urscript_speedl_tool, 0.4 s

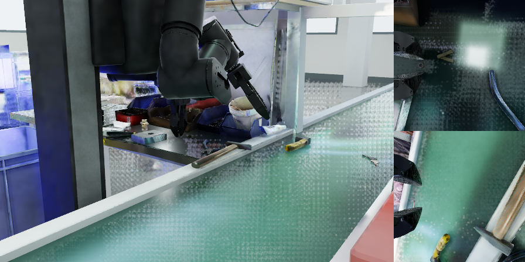R 203 214 1084, 59 81 -5, 13 -3 99, 38. L -67 350 1398, 0 100 1, -51 0 -86, 23. Camera 364, 0 24 97, 100 0 0

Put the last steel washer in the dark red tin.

speedl(in_tool([0.000, 0.000, 0.000, 0.00, 0.00, 0.00]), a=5) # right
rq_move(147) # right
speedl(in_tool([-0.001, -0.001, 0.002, -0.01, 0.01, -0.01]), a=5) # left
rq_move(255) # left
